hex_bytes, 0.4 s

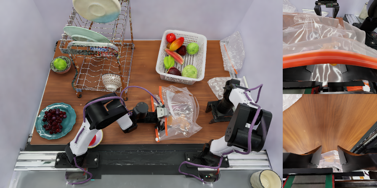R 363 916 382, 3 100 -1, 10 -2 -99, 59. L 158 927 366, 98 16 6, 6 0 -100, 72. Camera 954, 1 87 49, 100 -1 0

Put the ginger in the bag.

8207E461F82582C5AF7697EF8206DA8068027FA262
